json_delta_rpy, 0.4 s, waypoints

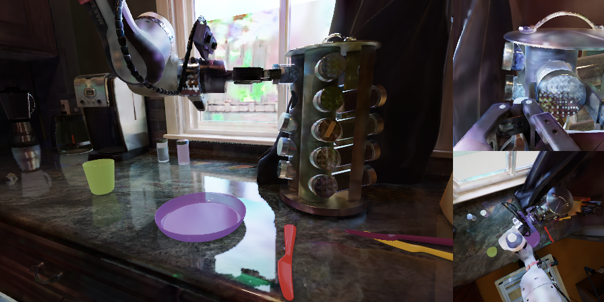R 530 -259 291, 32 -95 -1, -95 -32 0, 45. Camera -36 -393 252, 88 41 -23, 42 -91 -3

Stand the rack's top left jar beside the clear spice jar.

{"arm": {"position": {"x": -22.8, "y": 122.5, "z": -8.5}, "rotation": {"roll": 4.0, "pitch": -1.8, "yaw": -3.1}, "grip": 0.06}}
